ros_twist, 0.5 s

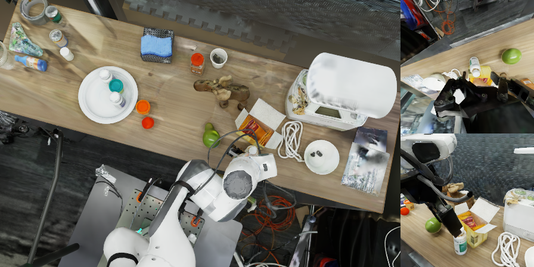R 419 -160 124, 34 -6 -94, 17 99 0, 70. Camera 253 -66 1317, 14 7 -99, 43 -90 0

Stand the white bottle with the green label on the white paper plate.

twist: {linear: {x: 0.028, y: -0.005, z: -0.079}, angular: {x: 0.00, y: 0.00, z: 0.00}}
gripper: {position: 0.070}
